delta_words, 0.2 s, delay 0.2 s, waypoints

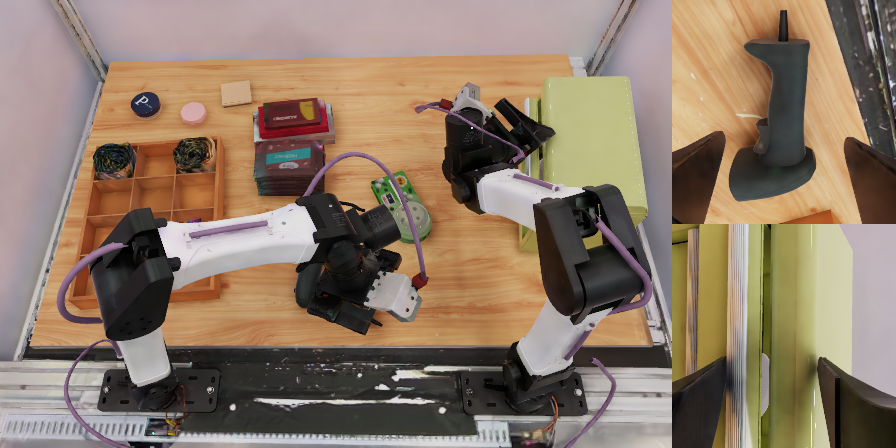R 327 774 589, 70 25 67, 37 -93 -4, 66. L -11 850 329, 23 97 -11, -44 0 -90, 88. Camera 936, -3 88 48, 100 3 0

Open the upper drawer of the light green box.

R left 4 down 3 away 7 tipaway 3 ccw 1 tipleft 3 close 18 L left 1 up 1 tipaway 0
